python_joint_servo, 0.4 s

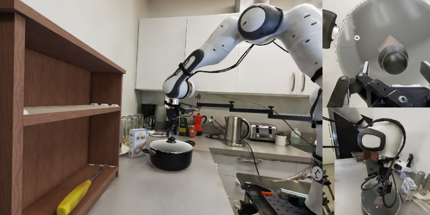R joints -14 28 -21 -107 10 133 -21, 527 -346 156, -4 -2 -100, 31 95 -3, 87. Camera 424 530 354, 19 -98 -4, -98 -20 5
arm.servo_j([-0.240, 0.493, -0.366, -1.872, 0.174, 2.320, -0.361])
arm.gripper.move(0.087)

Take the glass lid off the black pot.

arm.servo_j([-0.262, 0.485, -0.342, -1.903, 0.210, 2.366, -0.400])
